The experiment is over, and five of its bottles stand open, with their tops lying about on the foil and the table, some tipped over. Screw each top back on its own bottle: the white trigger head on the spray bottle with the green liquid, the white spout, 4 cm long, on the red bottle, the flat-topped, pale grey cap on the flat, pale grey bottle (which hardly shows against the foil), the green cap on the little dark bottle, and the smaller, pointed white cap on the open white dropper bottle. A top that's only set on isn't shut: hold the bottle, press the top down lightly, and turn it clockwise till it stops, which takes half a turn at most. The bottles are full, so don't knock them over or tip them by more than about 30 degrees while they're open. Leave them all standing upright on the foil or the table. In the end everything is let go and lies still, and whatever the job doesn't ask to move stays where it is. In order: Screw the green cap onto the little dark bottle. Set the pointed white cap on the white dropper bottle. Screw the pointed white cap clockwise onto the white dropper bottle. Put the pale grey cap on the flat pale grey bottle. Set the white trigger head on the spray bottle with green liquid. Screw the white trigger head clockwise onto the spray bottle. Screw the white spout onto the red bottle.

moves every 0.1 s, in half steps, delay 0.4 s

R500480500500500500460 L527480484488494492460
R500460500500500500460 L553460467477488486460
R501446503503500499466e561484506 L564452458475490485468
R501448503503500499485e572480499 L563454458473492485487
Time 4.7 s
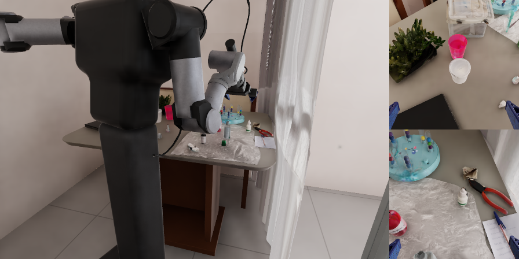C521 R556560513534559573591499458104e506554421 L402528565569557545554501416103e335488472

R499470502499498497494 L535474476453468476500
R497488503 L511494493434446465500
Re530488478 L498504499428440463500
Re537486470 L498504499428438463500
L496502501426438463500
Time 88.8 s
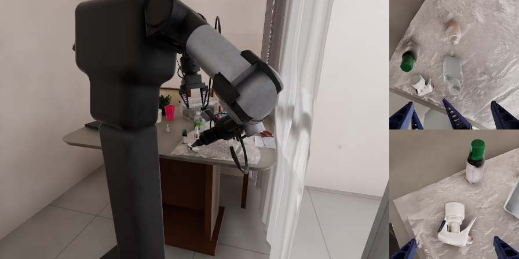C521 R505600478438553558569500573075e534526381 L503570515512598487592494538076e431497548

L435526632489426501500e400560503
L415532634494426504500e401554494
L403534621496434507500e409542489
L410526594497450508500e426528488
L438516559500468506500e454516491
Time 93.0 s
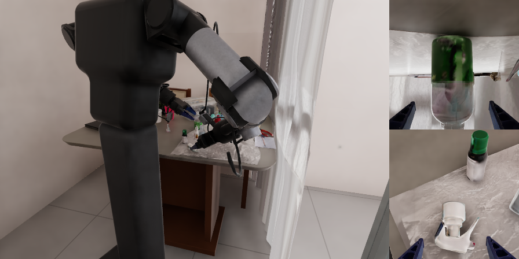C521 R503604480438553558569500572060e533530384 L504595552578558478527500596072e396540529

R497510501 L507504498
R497508501 L507504498
R499508502 L507504498
R499506502 L503502497
R500506500500500500494 L503502497500500500489
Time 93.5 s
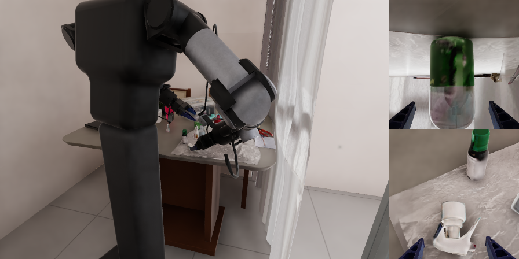C521 R502606481438553559569500572060e532531384 L506596551578558478527500596072e398541529

R499506502500500500494 L506504496500500500489
R497506501 L506506496499500502494
R497506501 L505506497
R497508501 L507502498
R497508501 L508504496
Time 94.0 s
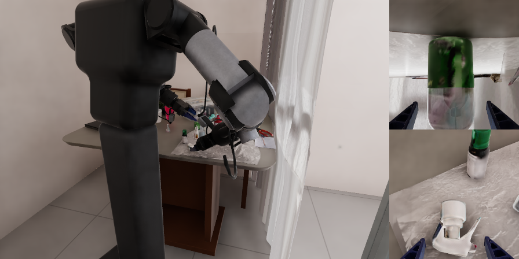C521 R502607481439553559569500572056e531532385 L507597551579558478527500596064e399541529

R497508501 L507504498
R499506502 L503504497
R500504500501500498460 L501502498500502500460
R500504500501500498460 L501500498500502500460
R501502498501498498460 L503500499500500500460
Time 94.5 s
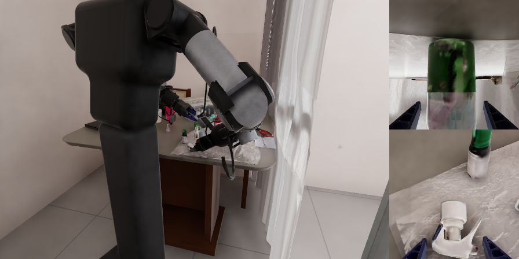C521 R501608481438552559569501572054e531533386 L508598551578558478527500596061e401541529

R501502498501498498460 L503498499500500500460
R501502498498500499461 L501498498500500500460
R502502501498500499461 L501498498500500500460
hold
hold
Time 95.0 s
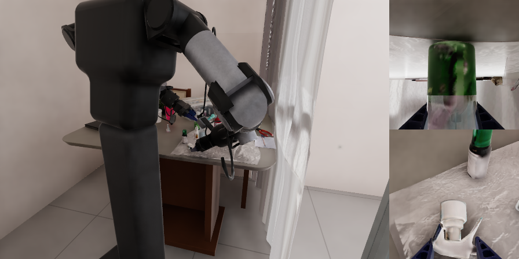C521 R501609482438553559569500572040e531533386 L508598551578558478527500596042e401541529

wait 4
R501494498 L492498493500504500490
R501486498 L482498484500508500490
R498478499 L480496479500508500490
R499474504 L480494479501508498490
R498474506 L480494479501508498490
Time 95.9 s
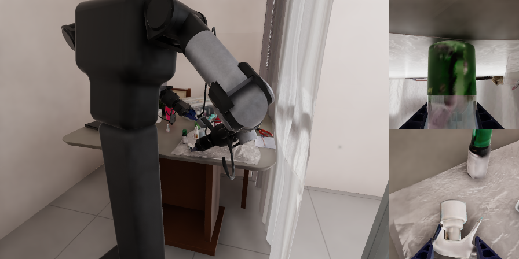C521 R501609482438553558569500573040e531533386 L508598550578558477528500596042e401541529

R498474506 L479494480500508500490
R499474504 L482492479500508500490
R499480504 L486494485500506500490
R495482509504498499490 L486498485500506500490
R494480513506494496490 L483498482500508500490
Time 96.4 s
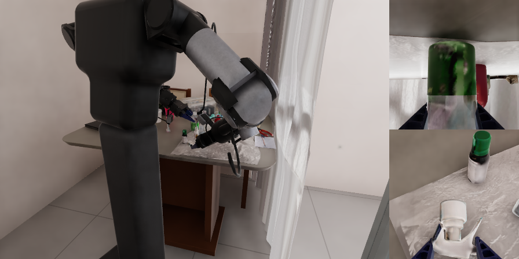C521 R501604481439554558569501573040e533530384 L503597545576558472534500594042e396541528

R495476515506492494490 L480500479500508500490
R492476516506492496490 L480500479500508500490
R491478514506494496490 L478500476498510499490
R489478513504494495490 L478498476499510497490
R489476513504492495490 L480500479500508500490
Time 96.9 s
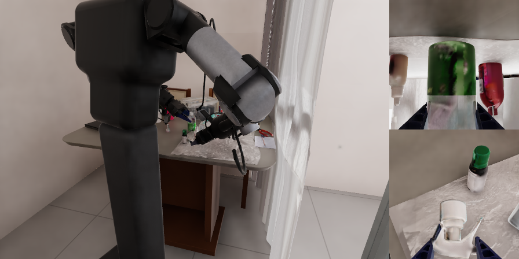C521 R501600482438554557567498574040e534528384 L499596541574559468540500592042e393541528

R492480512505494497490 L487498487
R492482510504494499490 L486498485500506500490
R492480510503494497490 L481500481500508500490
R491476514504494495490 L480500479500508500490
R489478513506494496490 L480500479500508500490
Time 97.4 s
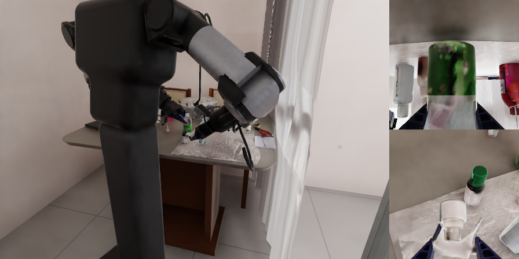C521 R500596485438556555562492578040e537527386 L494596535572558462547500588042e389541527

R489478513505494497490 L480500479500508500490
R492480512505494497490 L483500482500508500490
R492482510503494497490 L485498482499506497490
R493484508503494497490 L486498485499506497490
R491484508 L489500490
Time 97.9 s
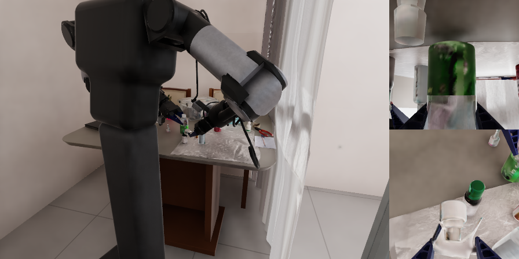C521 R499592487438556554558487580040e539526387 L489596531569559458552500585042e386540527

R491486508503496499490 L496500494
R493484508503494497490 L496502494500502500490
R493484508503494497490 L497502497
R493484508503496497490 L497502497
R492486506503496499490 L497504497
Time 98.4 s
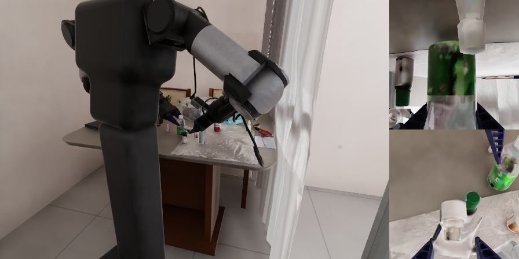C521 R498589489437557553555484582040e540526389 L485596527567558454556500583042e384540526

R492486506503496499490 L495504496
R492488506503496499490 L497502497500502500490
R492488504 L499502497
R494490504503496499490 L498502499
R494490504 L499502497
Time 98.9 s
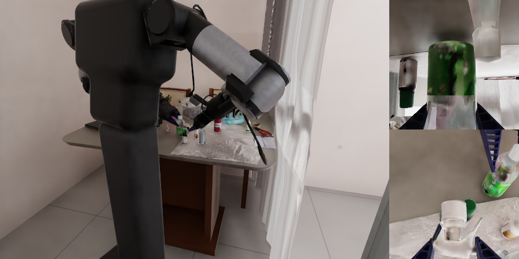C521 R497587491437558552551481584040e542525390 L485597526567558454557500582042e384540525

R494490504503496499490
R492490504 L499500497
R494490504503496499490 L499500497500502500490
R494490504 L499502497
R494490504 L499502497
